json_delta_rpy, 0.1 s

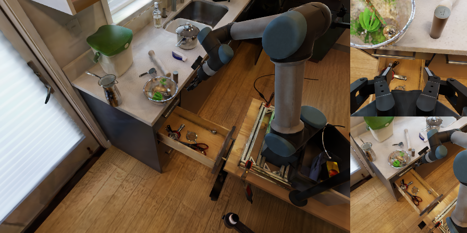R 573 -23 85, 49 14 -86, 11 -99 -10, 55. Camera 266 684 853, 29 -50 -81, -86 -50 0

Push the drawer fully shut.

{"arm": {"position": {"x": -20.4, "y": 15.6, "z": -5.1}, "rotation": {"roll": 0.7, "pitch": 2.8, "yaw": -0.5}}}
